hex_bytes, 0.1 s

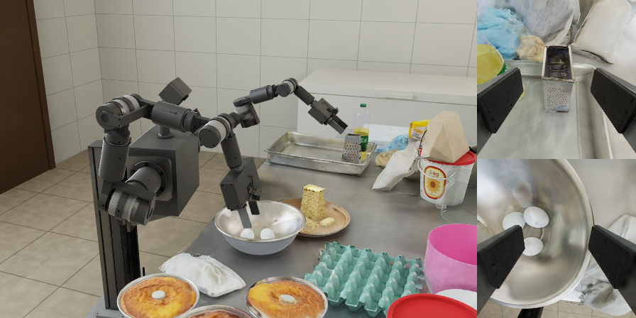R 36 661 1312, 26 97 5, -36 15 -92, 62. L 459 625 2107, 75 59 -32, -39 0 -92, 65. Base. Head 0 44. Camera 806, 0 34 94, 100 0 0

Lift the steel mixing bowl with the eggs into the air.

73C90780A93E79597249A8008008008008008003CD800800800800800
